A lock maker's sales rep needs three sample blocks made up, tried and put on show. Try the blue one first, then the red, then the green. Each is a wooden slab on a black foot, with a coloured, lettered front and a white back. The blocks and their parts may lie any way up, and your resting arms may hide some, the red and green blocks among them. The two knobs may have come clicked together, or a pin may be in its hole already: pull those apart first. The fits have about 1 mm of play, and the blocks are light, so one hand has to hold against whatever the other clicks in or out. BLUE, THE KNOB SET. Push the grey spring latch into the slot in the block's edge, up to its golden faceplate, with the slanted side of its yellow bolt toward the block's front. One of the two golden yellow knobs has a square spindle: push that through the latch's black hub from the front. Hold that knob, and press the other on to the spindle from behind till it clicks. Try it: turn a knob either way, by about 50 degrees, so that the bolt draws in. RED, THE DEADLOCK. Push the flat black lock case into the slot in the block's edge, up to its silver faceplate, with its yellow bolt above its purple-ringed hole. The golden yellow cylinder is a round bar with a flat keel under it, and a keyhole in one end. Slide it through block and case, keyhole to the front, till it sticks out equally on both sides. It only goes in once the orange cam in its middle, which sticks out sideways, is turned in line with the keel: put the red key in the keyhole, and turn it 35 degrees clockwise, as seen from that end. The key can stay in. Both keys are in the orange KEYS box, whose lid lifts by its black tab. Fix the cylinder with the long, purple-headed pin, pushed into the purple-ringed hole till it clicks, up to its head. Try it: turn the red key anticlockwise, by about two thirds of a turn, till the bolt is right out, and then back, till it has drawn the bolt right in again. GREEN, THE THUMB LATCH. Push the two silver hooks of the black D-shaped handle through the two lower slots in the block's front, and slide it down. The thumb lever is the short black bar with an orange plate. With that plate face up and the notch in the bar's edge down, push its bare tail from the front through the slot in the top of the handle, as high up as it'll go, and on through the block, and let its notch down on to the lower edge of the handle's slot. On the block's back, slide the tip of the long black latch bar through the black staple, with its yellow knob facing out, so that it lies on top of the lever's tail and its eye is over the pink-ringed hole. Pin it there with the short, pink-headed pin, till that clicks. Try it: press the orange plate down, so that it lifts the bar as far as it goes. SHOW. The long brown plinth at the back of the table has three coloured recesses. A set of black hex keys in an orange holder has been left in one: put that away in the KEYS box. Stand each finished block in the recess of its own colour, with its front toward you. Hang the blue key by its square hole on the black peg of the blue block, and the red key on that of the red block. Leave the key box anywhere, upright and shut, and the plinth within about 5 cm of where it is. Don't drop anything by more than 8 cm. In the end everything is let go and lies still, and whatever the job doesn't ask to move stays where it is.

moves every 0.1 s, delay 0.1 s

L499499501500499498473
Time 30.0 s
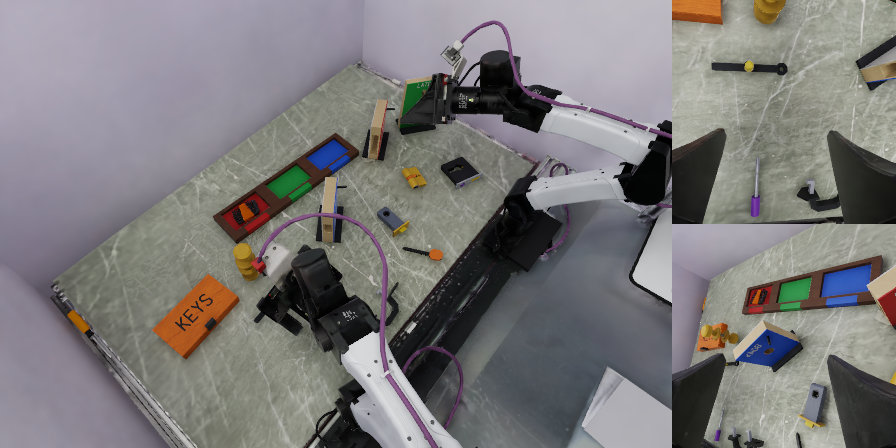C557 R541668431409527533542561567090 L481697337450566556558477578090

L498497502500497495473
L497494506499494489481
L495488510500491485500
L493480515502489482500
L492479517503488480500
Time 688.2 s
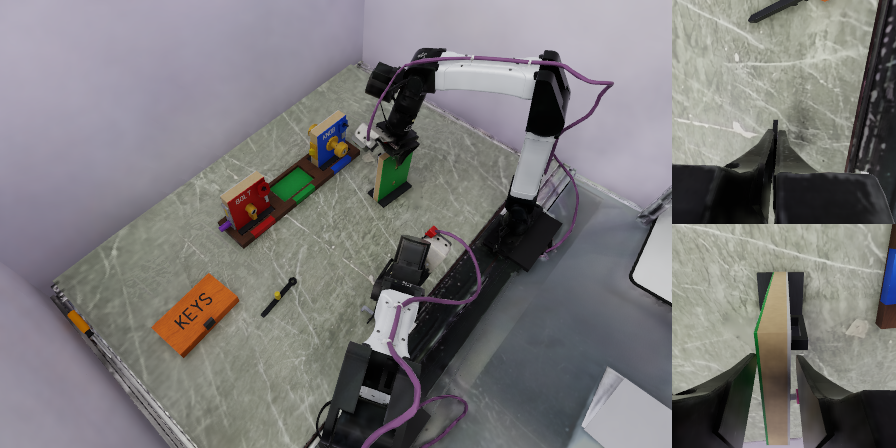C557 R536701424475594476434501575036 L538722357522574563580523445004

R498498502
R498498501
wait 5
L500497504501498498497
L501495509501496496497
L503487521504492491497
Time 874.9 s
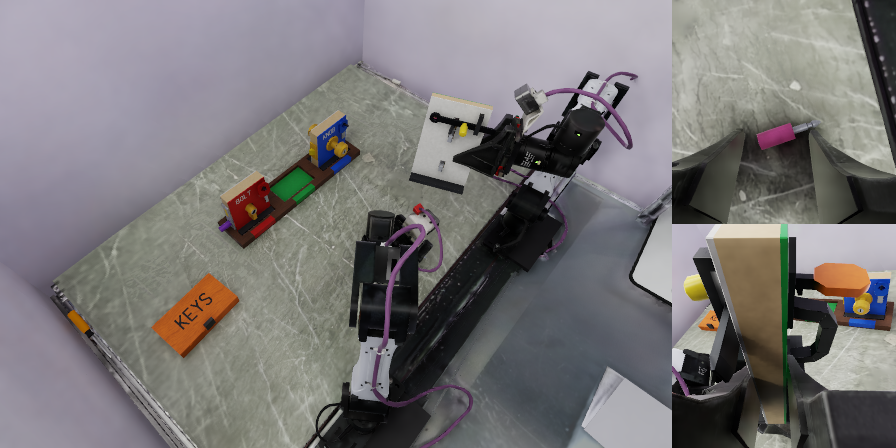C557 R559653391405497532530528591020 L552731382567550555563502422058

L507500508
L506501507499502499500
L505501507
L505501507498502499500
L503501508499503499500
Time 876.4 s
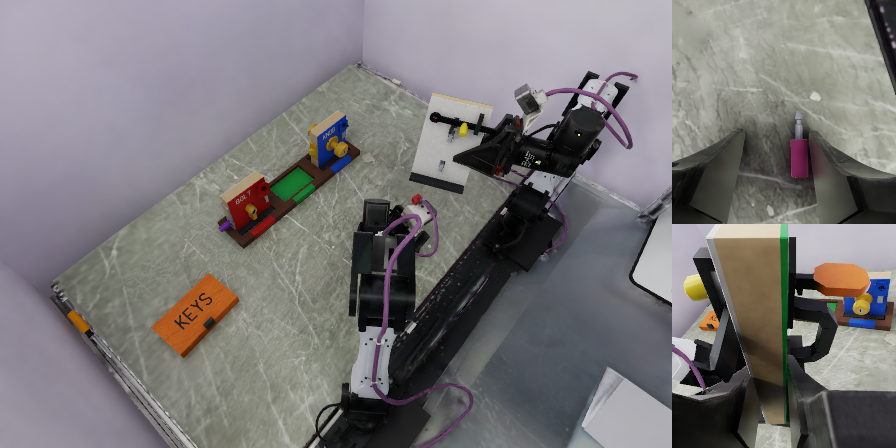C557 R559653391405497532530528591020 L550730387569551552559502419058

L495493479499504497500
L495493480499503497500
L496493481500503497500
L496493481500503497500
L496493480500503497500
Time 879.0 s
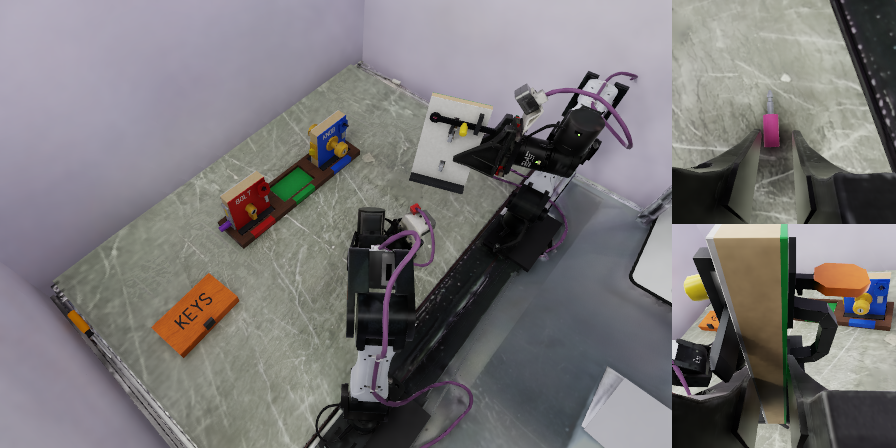C557 R559653391405497532530528591020 L550727379572549549555501417028

L503513508498494502500
L504512507498494502500
L503511507499495501500
L501510506499495501500
L500509505499496501500
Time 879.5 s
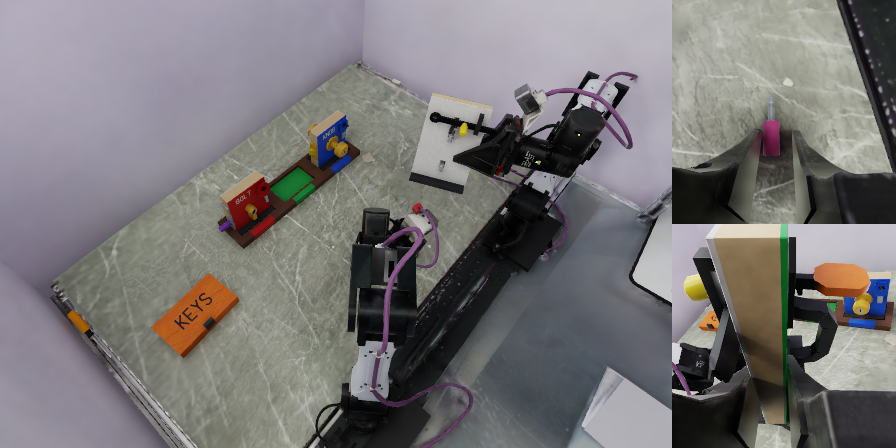C557 R559653391405497532530528591020 L551729380570550550558501418028

L500508504499497501500
L501508504499497501500
L501508504499497501500
L501507503499497501500
L500503502
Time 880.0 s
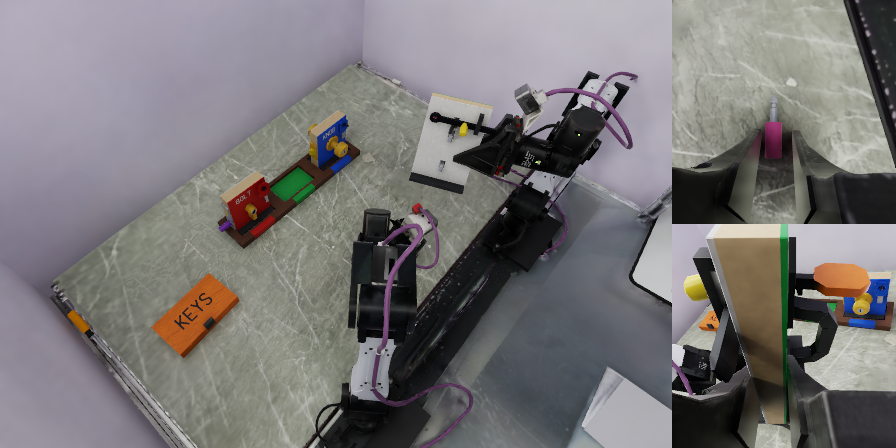C557 R559653391405497532530528591020 L551731381569551551559500420028

L499500502
hold
hold
hold
hold
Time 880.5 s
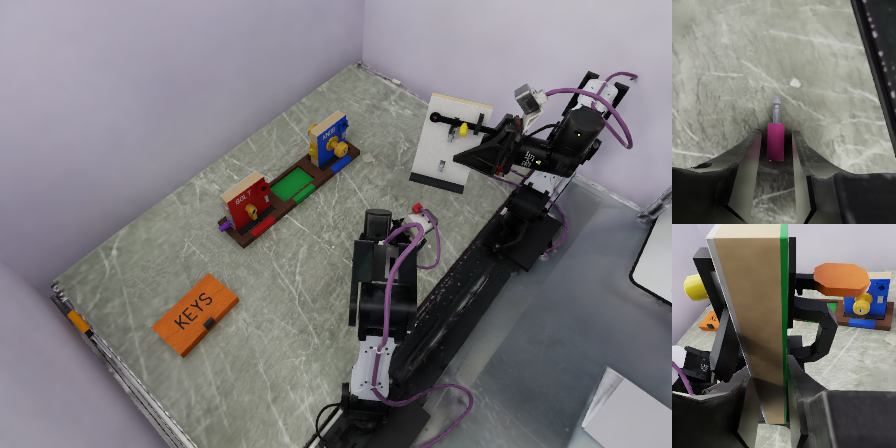C557 R559653391405497532530528591020 L551731382568551553561501421028

L500501499
L500502499
L500502500500501500472
L500502499500501500472
L500502499500501500483
L500502499499500501488
L500502499499500501488
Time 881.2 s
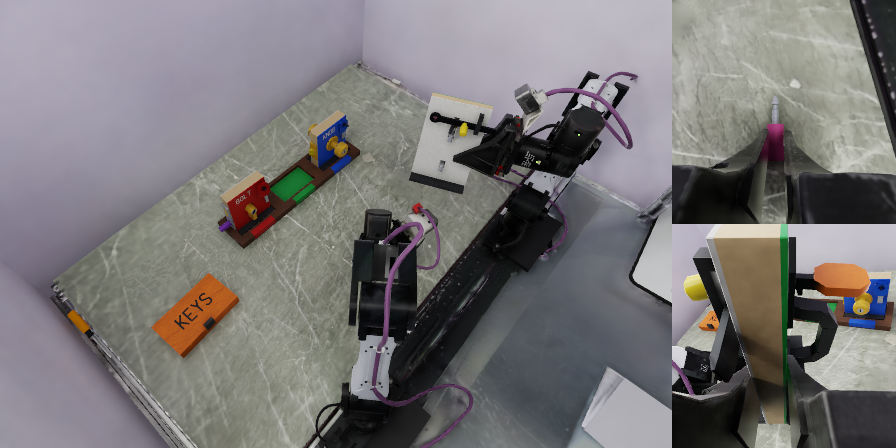C557 R559653391405497532530528591020 L551731382568550553561501421013

L500502499499500500488
L500502499
L500502499
L500502499
L500502499
L500502499
L500502499
L500502499
L500502499
L500502499
L500502499
L499502499
L499502499
L499502499
L497500498
L494497498
L486490491
L480484483
L471475479501498501490
L467466478505498501490
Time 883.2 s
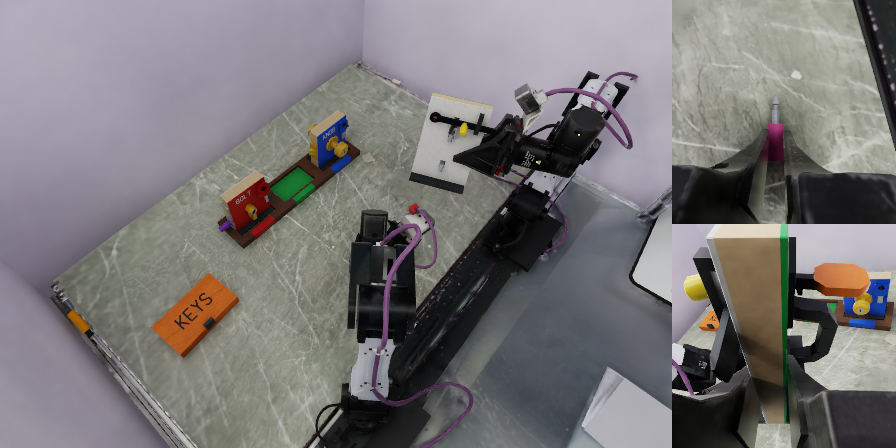C557 R559653391405497532530528591020 L548731379567552552562499422013

L474461484509499500490
R500504500499500501490 L477453494515498500490
R499508500 L479451498518497499490
R499512500498499501490 L481451501518496499490
R498525498499498501490 L479447503521495500490
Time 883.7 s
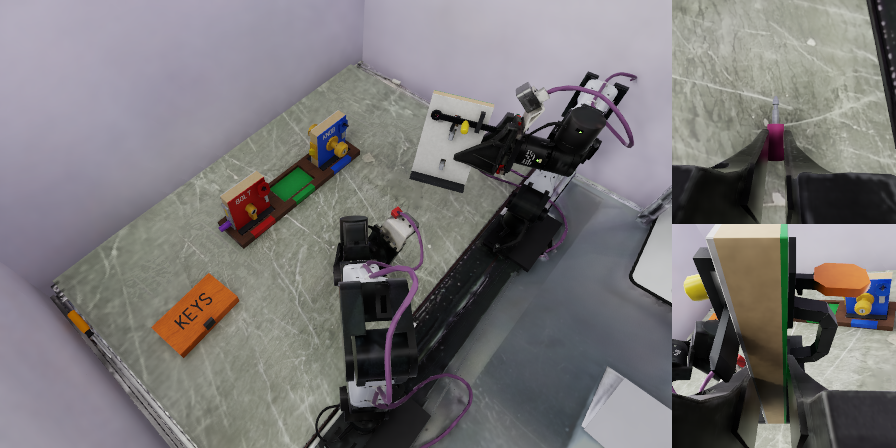C557 R559653392405496532529531590020 L536721374561551561569505427013

R497535495500496501490 L479444504522494501490
R497538492500495501490 L480447502521494501490
R496540488501493500490 L478444502523493501490
R496541485502491499490 L477443501524492502490
R497540484502490499490 L478447500523492502490
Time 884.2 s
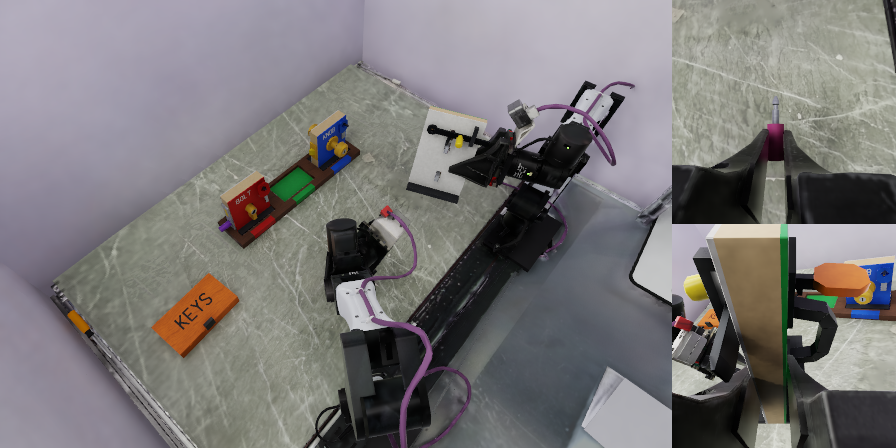C557 R559664392405496531528532590020 L527707374553540575575519437013

R498540483503490498490 L478444498524491502490
R498539483503491498490 L477443496524490503490
R498534484503492499490 L479448495522490503490
R499529485503492499490 L478445492524489504490
R499521487502493499490 L477445490524489504490
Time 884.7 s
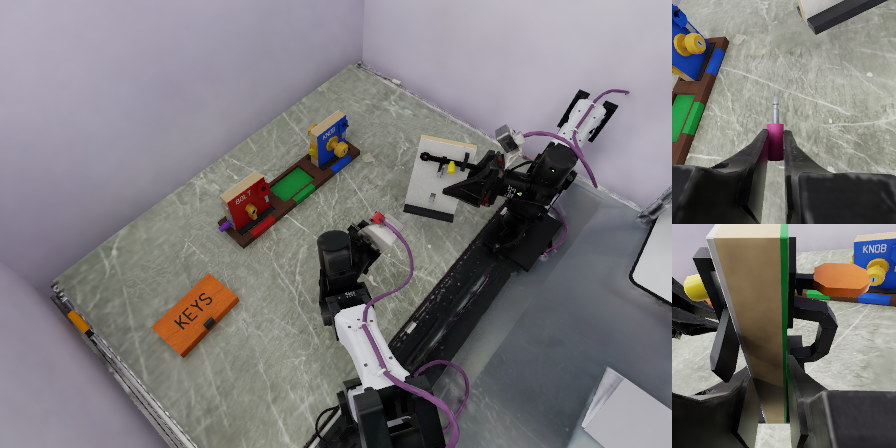C557 R558678389403497525523527593020 L519693371543525587581532451013

R500514489501494500490 L478451490522489504490
R499511491501495500490 L478448487523489504490
R500510492501496500490 L479447484524489505490
R500508493501496499490 L482454484522490504490
R500507493501496499490 L483451480523489506490
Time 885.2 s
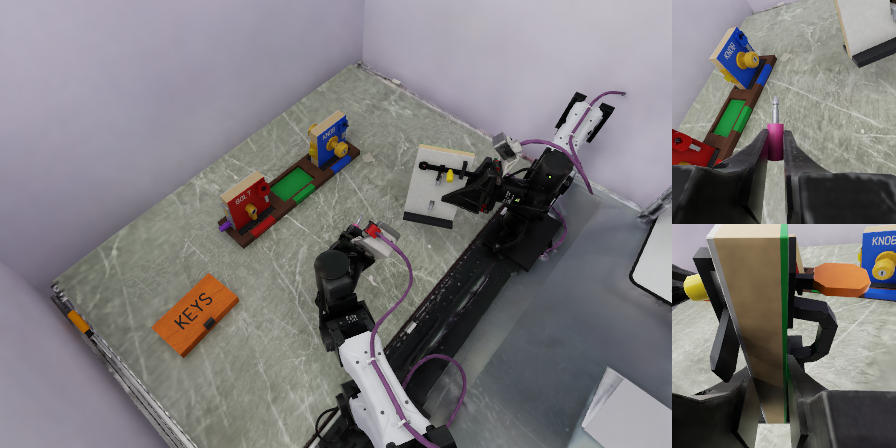C557 R558681387403497522520527594020 L511680366531508595585544469013

R500507494501497499490 L483450477524488506490
R499507494501497499490 L485458481520490505490
R499507494501497499490 L488457485517491503490
R499506495 L491459490514493500490
R500503497 L497461501506495494490
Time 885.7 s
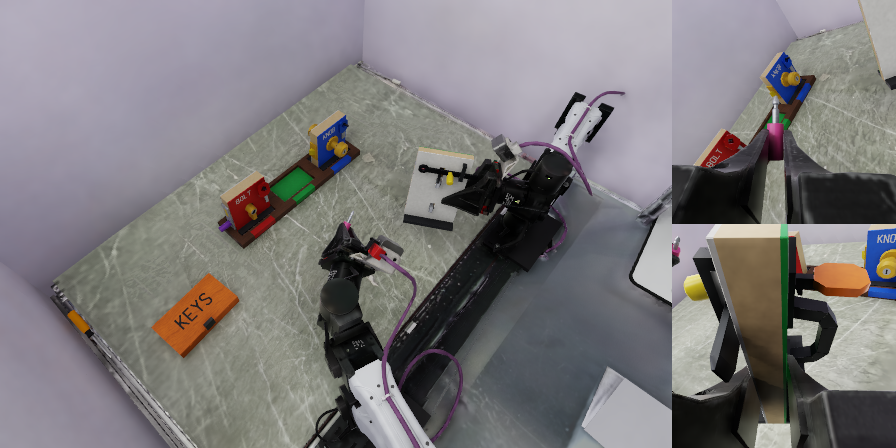C557 R558682386402497520519526595020 L507669359521491597585552487013

L502458509500497490490
L508457519494498486490
L511463524489499484490
L512476524484498483490
L513481522482497484490
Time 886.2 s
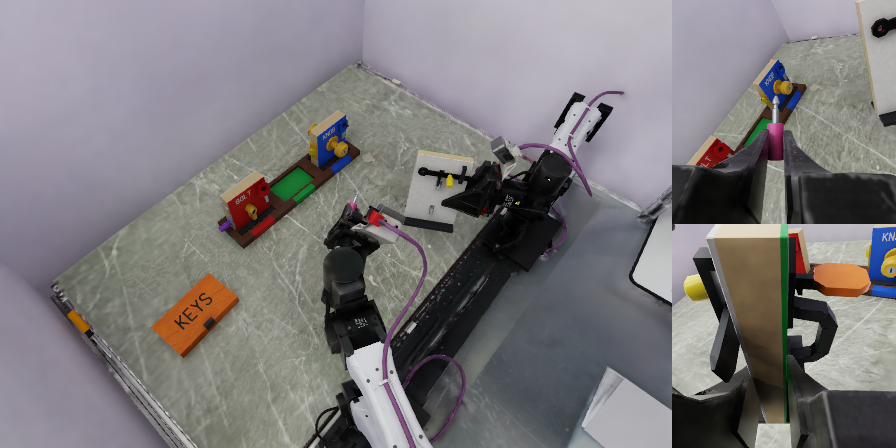C557 R558683385402497519517526595020 L510660366521498598591538482013

L516483520481496485490
L520481518481496487490
L523482517480496489490
L524486515479495490490
L527490511478494492490
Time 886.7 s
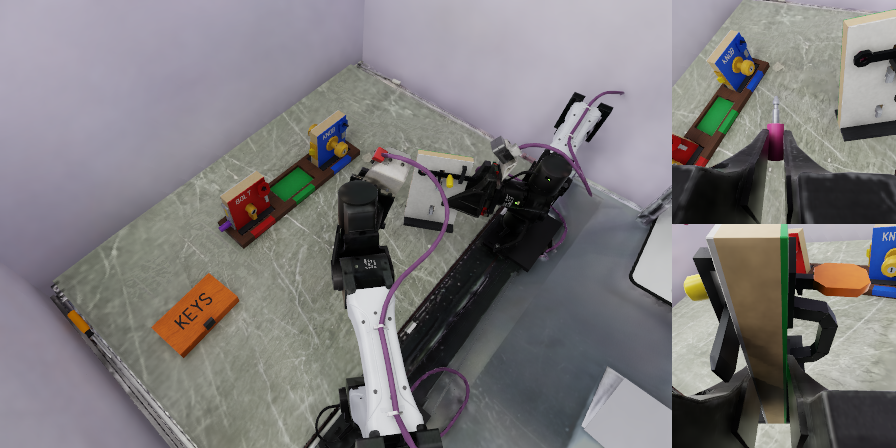C557 R558683385402497519517526595020 L520660377523526594595516472013

L529492508477494494490
L530493504478494497490
L527493501480494499490
L519493496485493500490
L514491494488493501490
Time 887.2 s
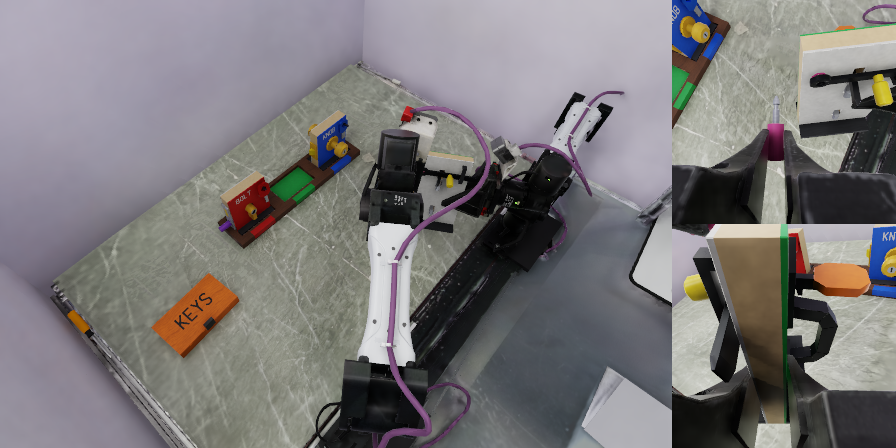C557 R558683385402497519517526595020 L534663382524555580595502470013

L511489493492494501490
L511485496495495501490
L510485497497496501490
L507483498499496501490
L505482500501496500490
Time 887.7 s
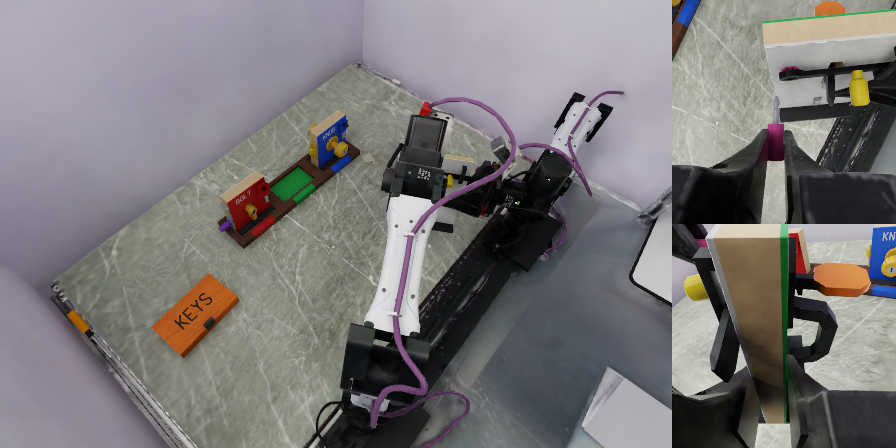C557 R558683385402497519517526595020 L540666380519569570596501473014

L504481500502497500490
L505480501503497499490
L507480501503497500490
L506480502504498499490
L504480502505498499490
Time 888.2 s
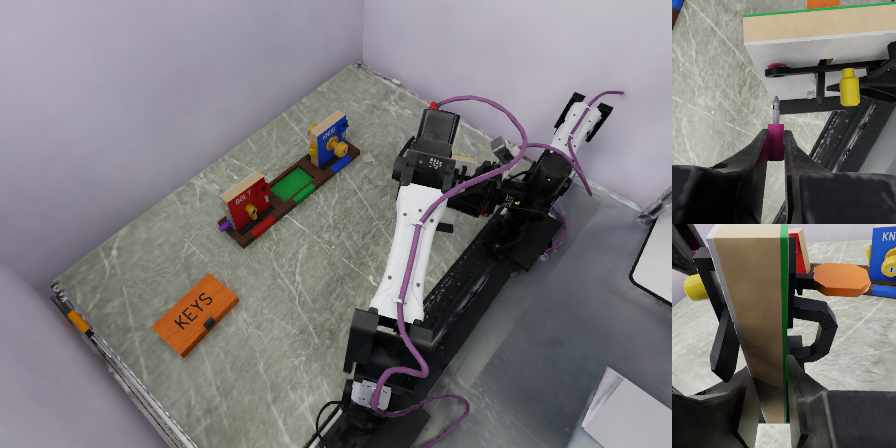C557 R558683385402497519517526595020 L543668379516574565596502474014

L500479503506498498490
L499478504507498498490
L500477505508498498490
L501477505508498497490
L501479505508498498490
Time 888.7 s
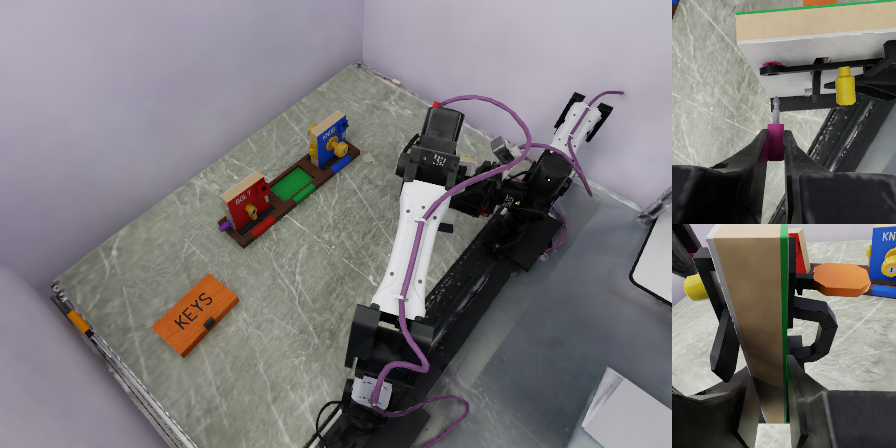C557 R558683385402497519517526595020 L543667379515575564597502474014

L501484503506499498490
L501488502505500498490
L500490501504500498490
L500491501504500499490
L500493500
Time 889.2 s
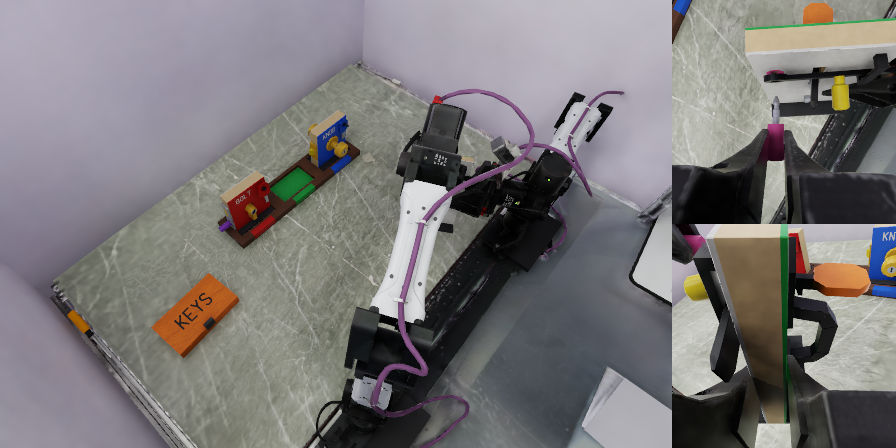C557 R558683385402497519517526595020 L543664380515572567597502476014

L500497500
hold
L500503500
L500503500
L500503500
L500503500
L500503500
L500503500
L500503500
L500503500
L499504502499499499490
L499505504499498497490
L500506506498496495490
L501507507498495493490
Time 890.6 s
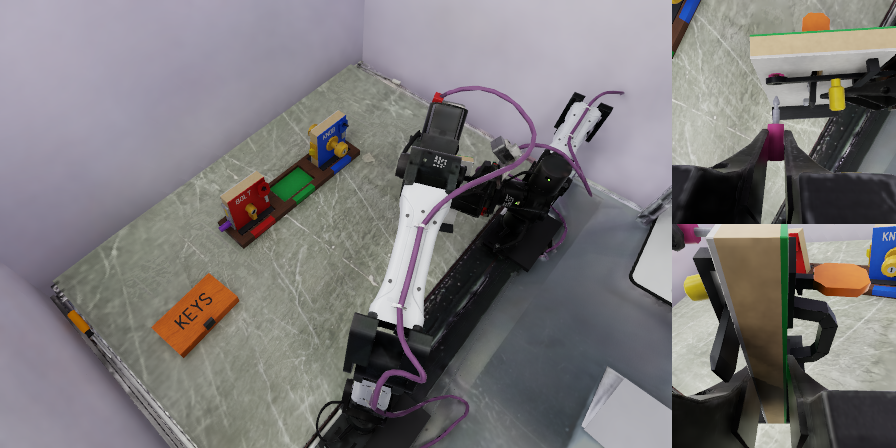C557 R558683385402497519517526595020 L543662380516570570597502476014

L501509507498496493490
L500510507498497494490
L500511505497498495490
L501511503497499497490
L501510502497500497490
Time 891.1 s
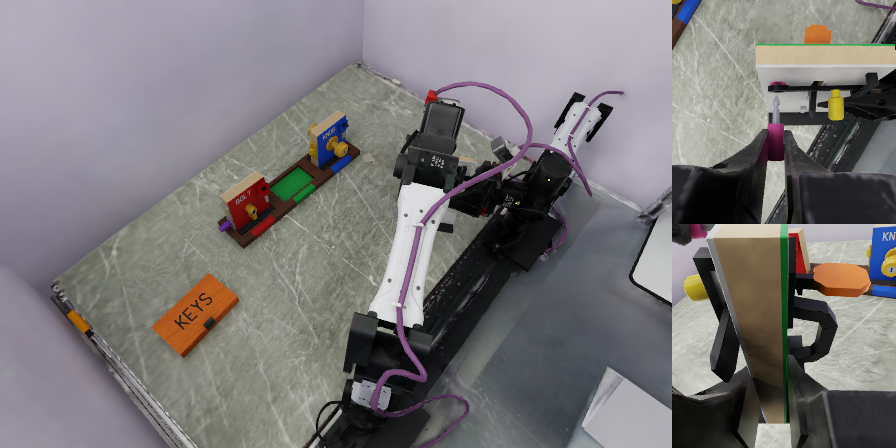C557 R558683385402497519517526595020 L543661382516568571598497481014

L501510502497500498490
L500511501496500498490
L500510501497500499490
L500508501
L501506501
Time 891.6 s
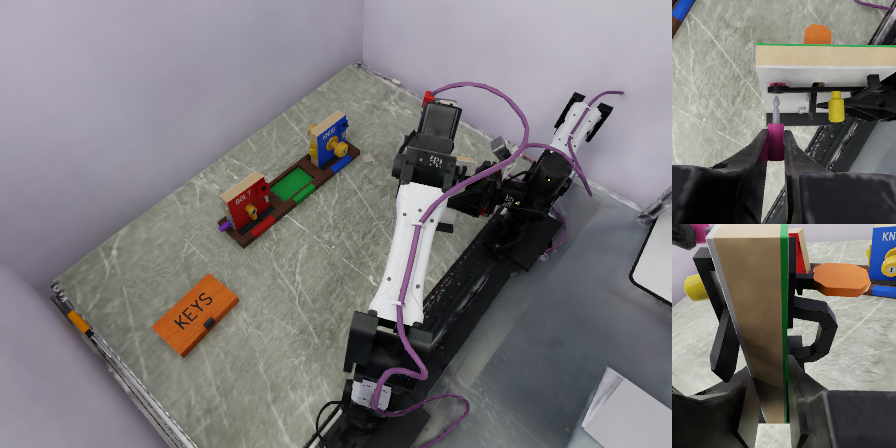C557 R558683385402497519517526595020 L544663382517569570598495481014

L501502501
hold
hold
L499498500
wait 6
L500498500
L501498500500500499490
L501498501
L502497502499499498490
L502498503
L502498504
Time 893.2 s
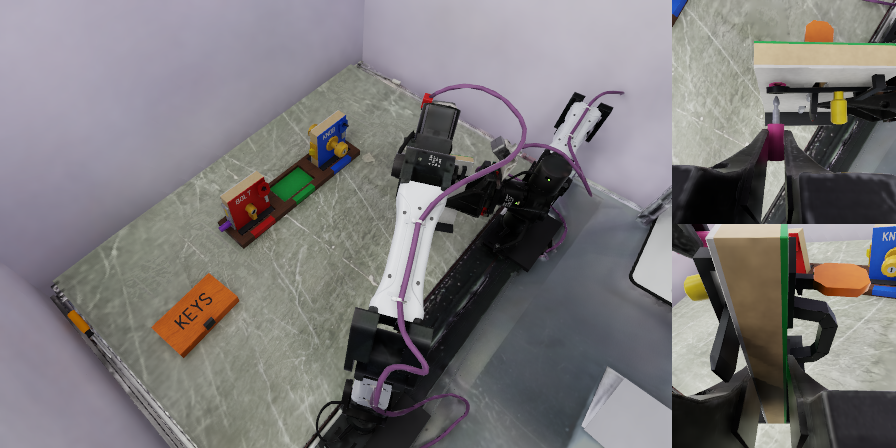C557 R558683385402497519517526595020 L544664383518570569598494481014

L502499504
L502498504
L502498504
L502498504
L502498504
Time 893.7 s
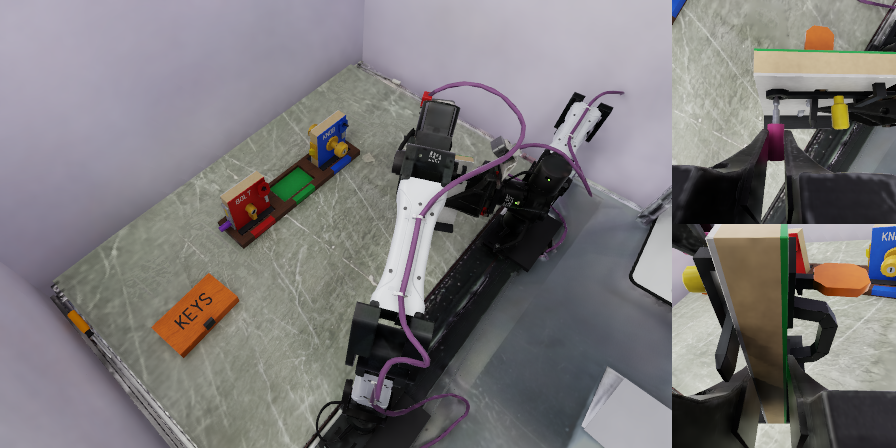C557 R558683385402497519517526595020 L544665384518571569598493482014

L502497504
L502497503
L501496502
L501496501
L501496501
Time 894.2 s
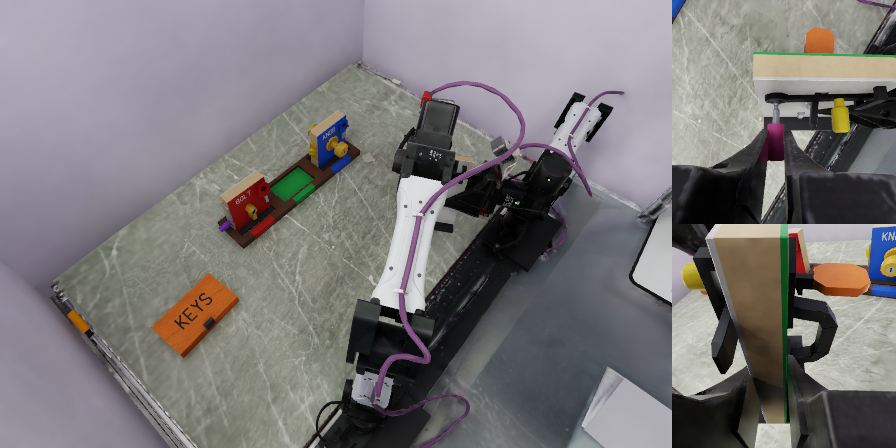C557 R558683385402497519517526595020 L544665384518571568598493482014

L501497501
hold
hold
hold
hold
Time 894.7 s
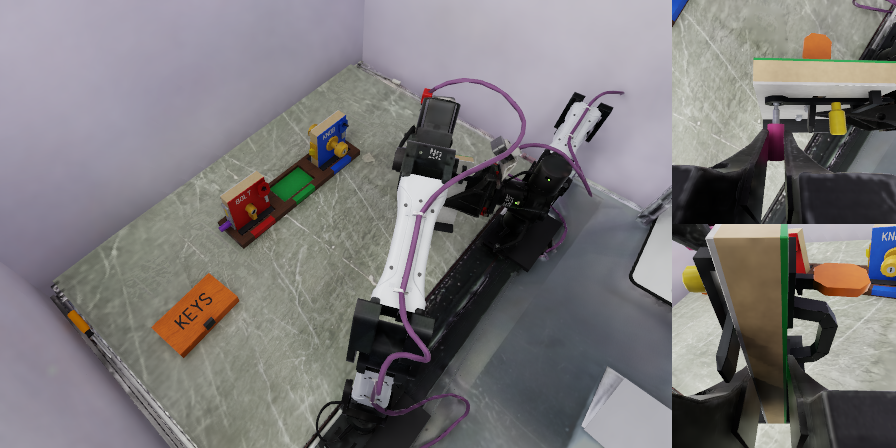C557 R558683385402497519517526595020 L545664385518570569598492482014

hold
hold
L500501500499501499490
L500501501498501499490
L500501502497501499490
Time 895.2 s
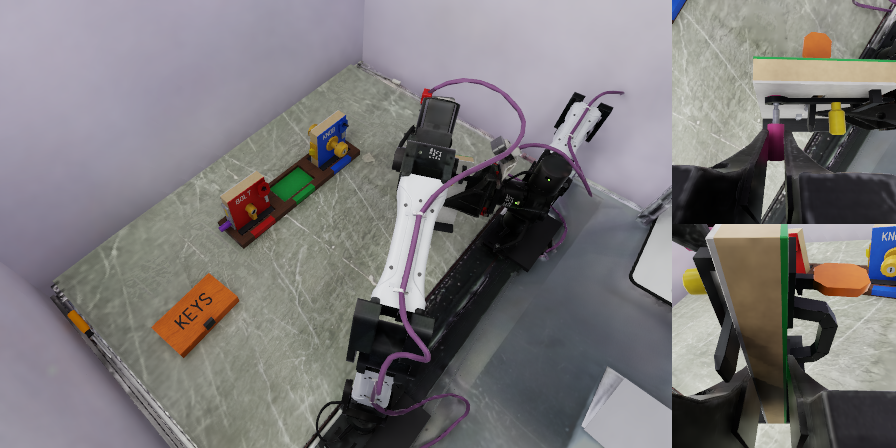C557 R558683385402497519517526595020 L544664385519570568598492482014

L501502503497501500490
L502503503
L502503504
L501503504
L501502504
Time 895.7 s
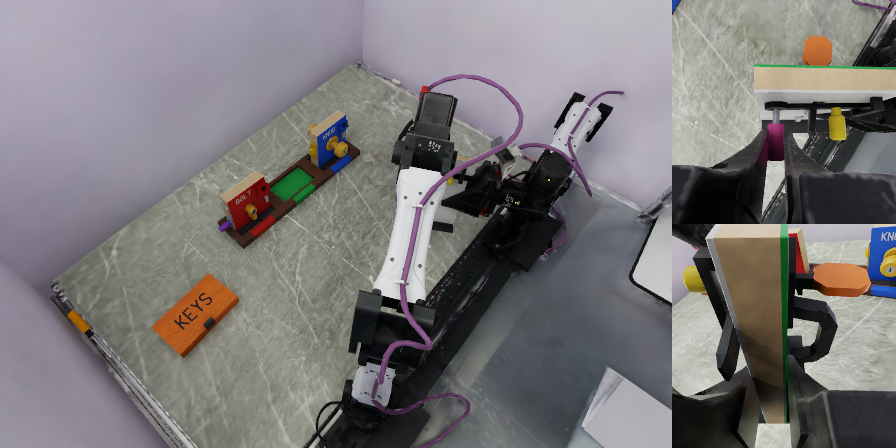C557 R558683386402497519518526595020 L545665387519572566598491482014

L501502504
L501501504
L501501503
L501501502
L501501502
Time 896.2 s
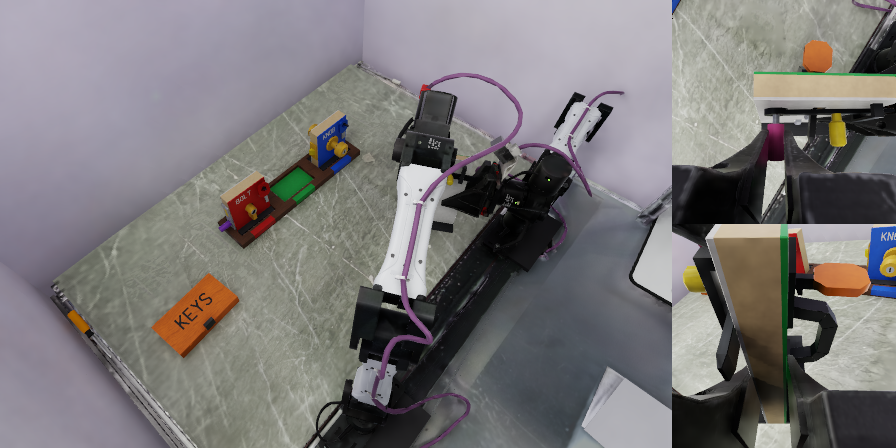C557 R558683386402497519518526595020 L545665388519572566598491482014

hold
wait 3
R500500498
R500500498 L501501502
R500500496500498500490 L501501504
R500499494500497501490 L501501505
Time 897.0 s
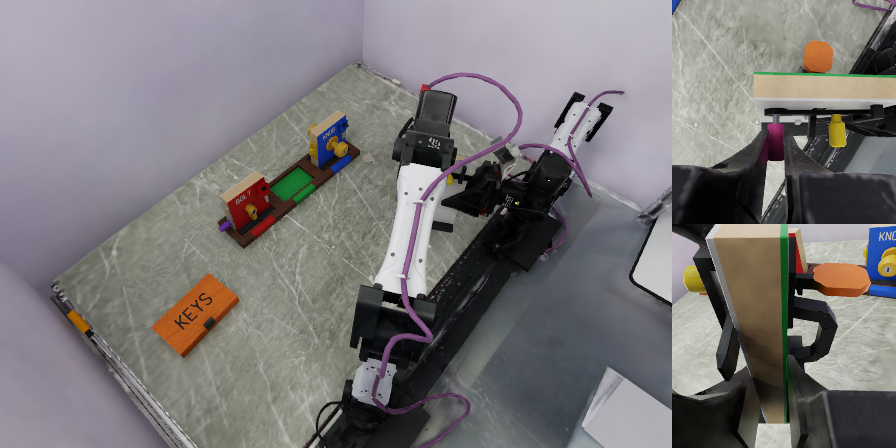C557 R558683386402498520519526595020 L545665388519573566598491482014

R499498492500495501490 L501501507
R499498489500494501490 L501501508501500500490
R499498487500492501490 L501501509
R499498486500491501490 L501502510502500499490
R499497485500491501490 L501501511
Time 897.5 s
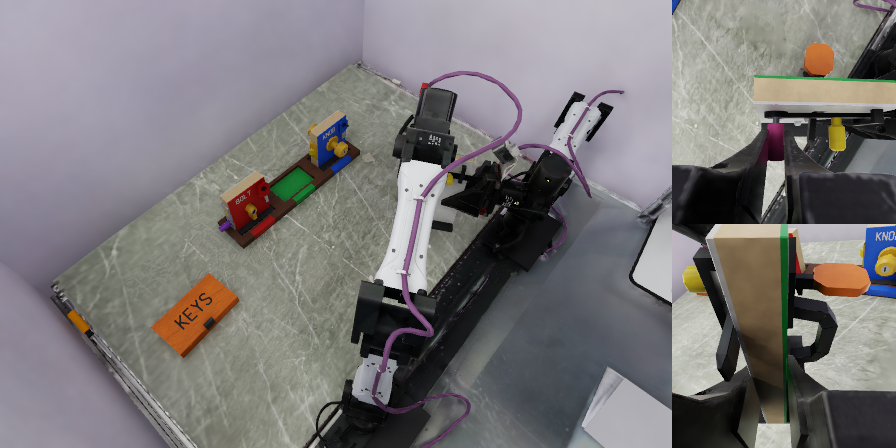C557 R559683386402498521520525595020 L545666389519573566598491482014

R499497484500491501490 L502501513503499499490
R499497485500491501490 L502502513503499499490
R499497484500490501490 L502502513503499500490
R499497484500490501490 L501501512503499500490
R499497486500491501490 L501499510504499500490
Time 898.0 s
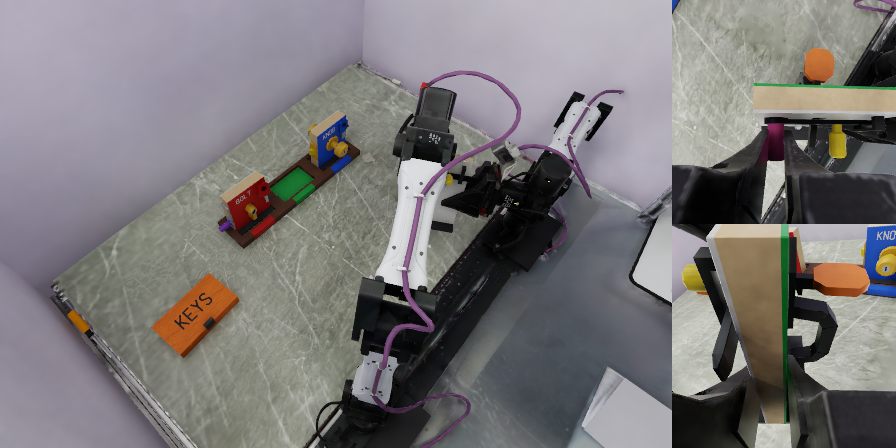C557 R559683386402498521519525595020 L545666390519573565598490482014

R499497486500491501490 L501499510504499499490
R499497486500491501490 L501499510504499499490
R499497486500491501490 L501499510504499500490
R499497487500492501490 L501499510504499500490
R499497487500492501490 L501499510503499499490
R499497487500492501490 L501499509503500499490
R499497487500492501490 L502499509503500499490
R499497487500492501490 L501499510503499499490
R499497487500492501490 L501499510503499500490
R499497487500492501490 L501499510503499500490
R499497487500492501490 L501499510503499499490
R499497487500492501490 L502499509503500499490
R499497488500492501490 L502499509503500499490
R499497489500493501490 L501499508
R499498490500494501490 L501499506
R499498493500496501490 L501500503501500500490
R499499495500497500490 L501500500
R499499496 L501500499
R499500499500499500490 L501500497500500500490
R500500501500501500490 L501500496499500500490
R500500502 L500501496
R500501503500502500490 L500501496
R500501503 L500501496
R500501503 L500501496
R500501503 L500501496
R500500503 L500501496
R500500503 L500501496
R500501503 L500501497
R500501503 L500500497
R500500503 L500501497
R500500503 L500501497
R500500503 L500500497
R500500503 L500500497
R500500503 L500501497
R500500503 L500501497
R500500503 L500501498
R500500504
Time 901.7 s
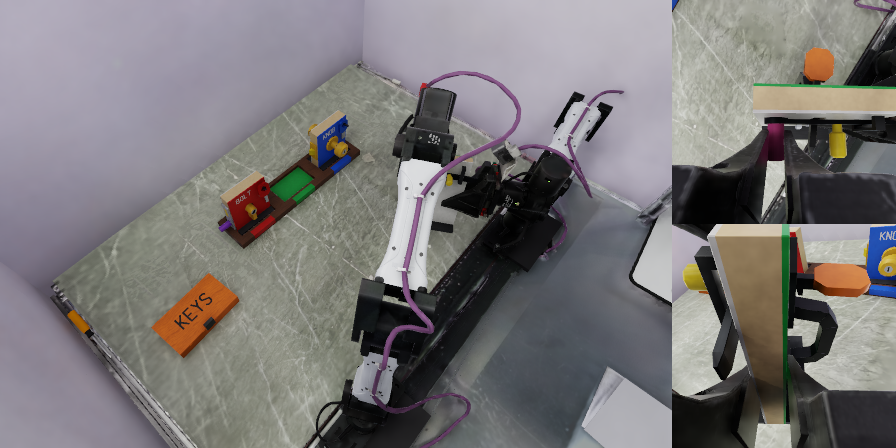C557 R558683386402498519518525595020 L545666390519573565598490482014

R500500504
R500500504
R500501503
R500501503
R501500501500501500490 L500500499500500500517
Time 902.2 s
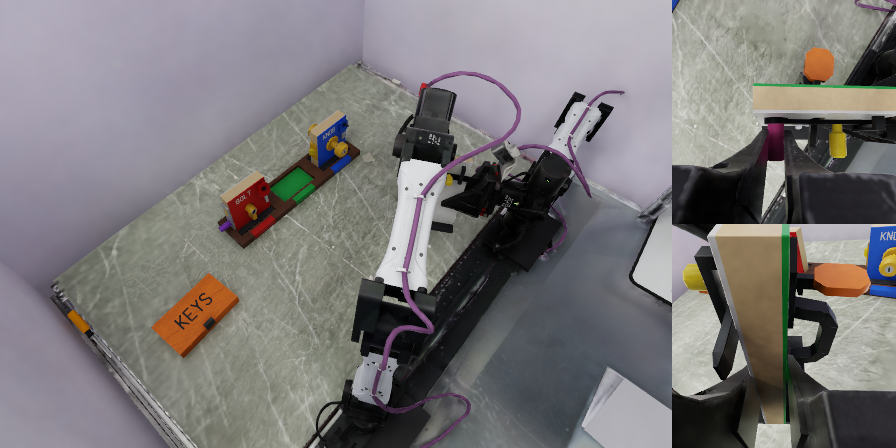C557 R558683386402498519518525595020 L545666390519573565598491482014

R501500498500499500490 L500501499499500500517
R501500498 L500500499500500500516
R501502502
R501502503
R501502503
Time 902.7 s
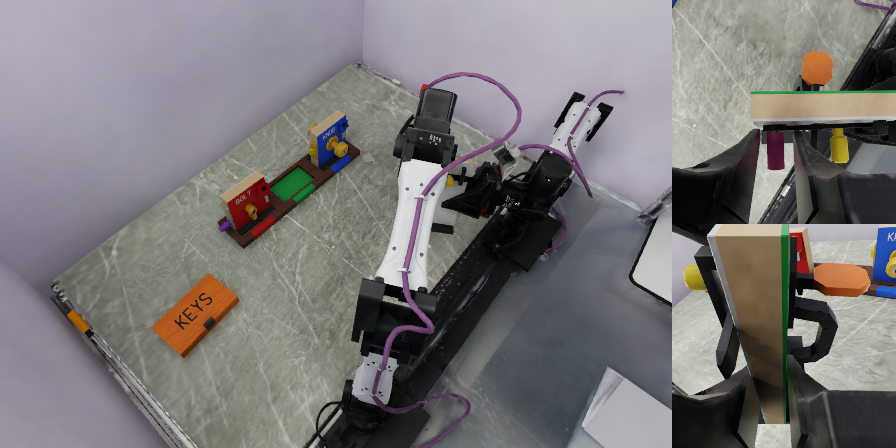C557 R558683384401497517516526595020 L546667389519574565598491482030

R501502503
R501502503
R501502503
R501502503
R501502502
R501502502
R501502503
R501502503
R500502502
R500502502
R500501502
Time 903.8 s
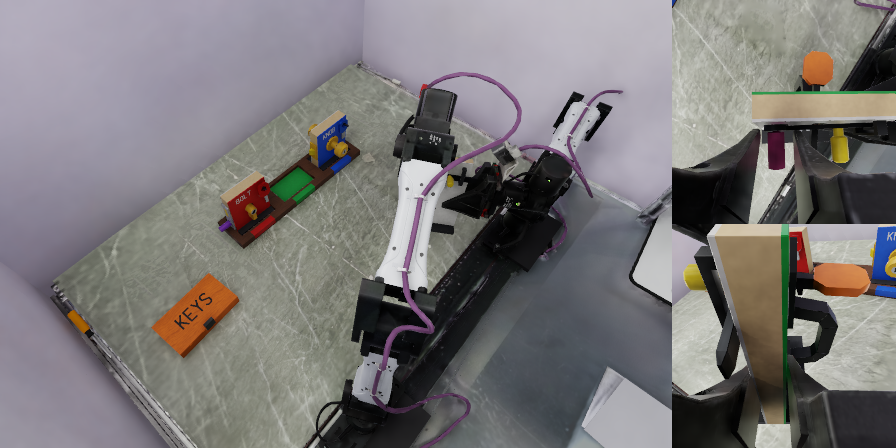C557 R558683384401497517516525595020 L546667389519574565598491482030

R500501502
L500497498
L499494495
L494486489499499500500
L488478483499497500500
L477476486497491500500
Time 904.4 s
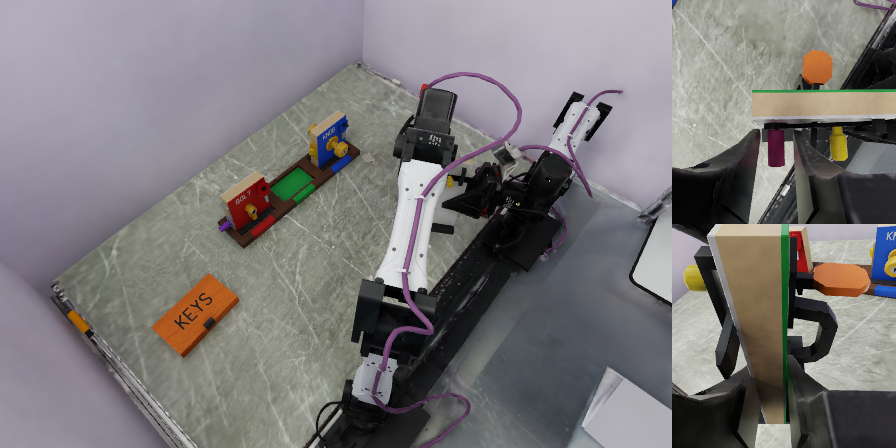C557 R558683385402498517516525596020 L545666389519574565598490482030

L468475491497486500500
L459488500495481500470
L455506506492479501470
L463519507491482501482
L464528510490482501500
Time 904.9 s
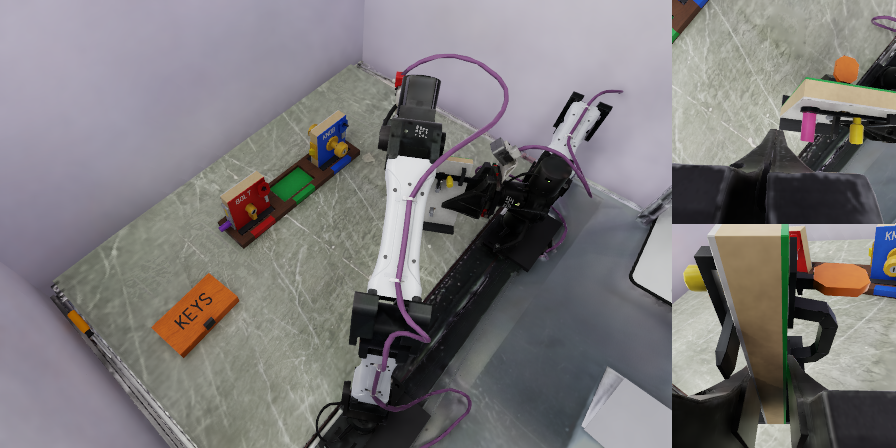C557 R558683385402498517516525595020 L534659388509574567599489499000

L463530511491481501500
L465530509491482501500
L461534509491481501500
L460535510491481501500
L462533510492482501500
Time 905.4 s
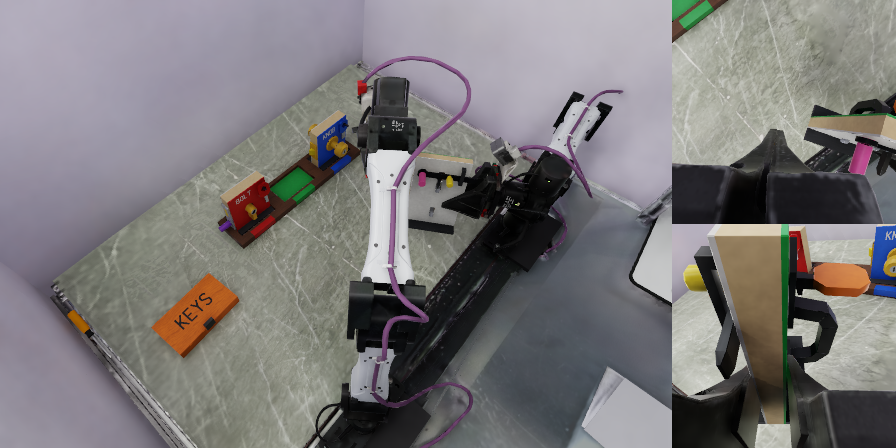C557 R558683385402498517516525595020 L521666390495579562597489521000

L460533509493481501500
L460533508493480501500
L462532506493481501500
L459532505494481501500
L458534502493480501500
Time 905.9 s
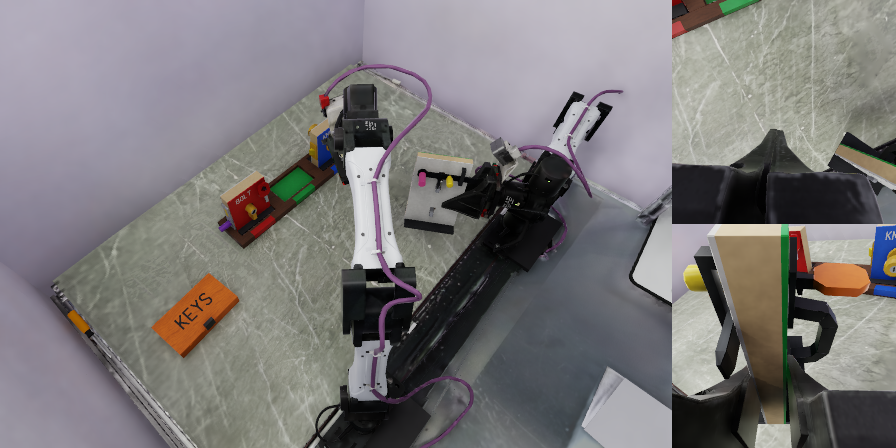C557 R558683385402498517516525595020 L506674392482582555590491543000

L460533500493481501500
L458533499493481501500
L458534498493481501500
L460533496493481501500
L458534494493481502500
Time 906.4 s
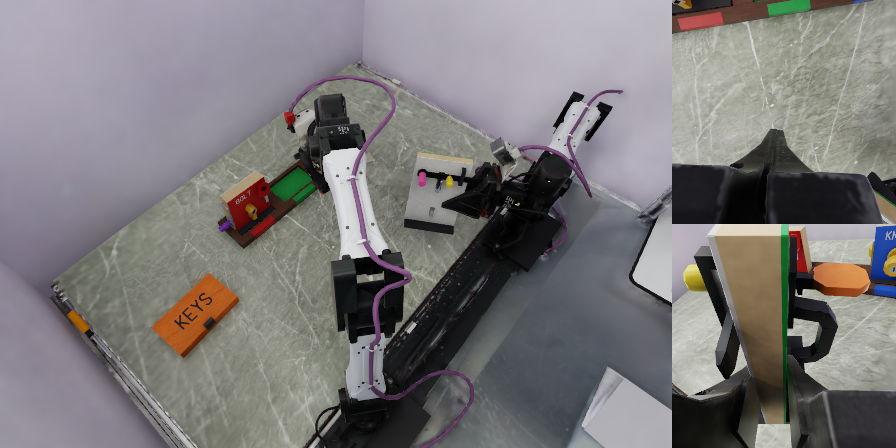C557 R558683385402498517516525595020 L492683391471584546578493562000

L458535492493480502500
L464531491494483502500
L469527492494485501500
L474524493495488501500
R496496496502500499490 L483519496495492501500
